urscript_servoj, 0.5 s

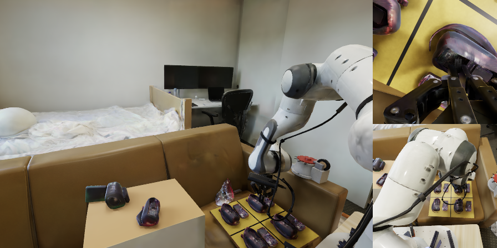R joints -36 63 1 -105 -9 167 42, 476 -316 120, 0 0 -100, 93 38 0, 7. Camera 1 467 776, 81 -52 -28, -54 -84 0
servoj([-0.6275, 1.1009, 0.0188, -1.8268, -0.1494, 2.9099, 0.7253])
rq_move(233)

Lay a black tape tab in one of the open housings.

servoj([-0.6302, 1.0952, 0.0226, -1.8311, -0.1492, 2.9076, 0.7238])
rq_move(248)
